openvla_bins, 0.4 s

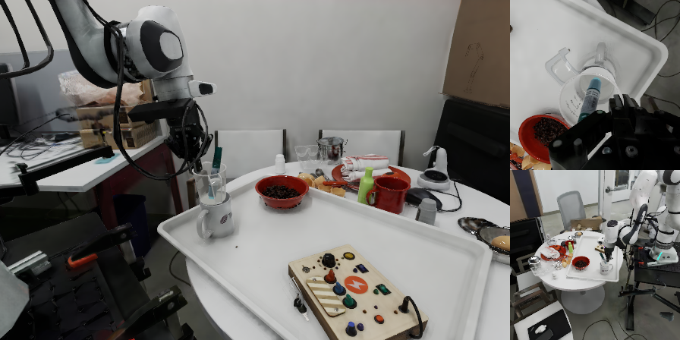R -148 -3 642, 15 92 35, -94 2 34, 4. Camera 417, -6 -92 -39

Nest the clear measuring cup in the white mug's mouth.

128 136 131 128 128 128 0
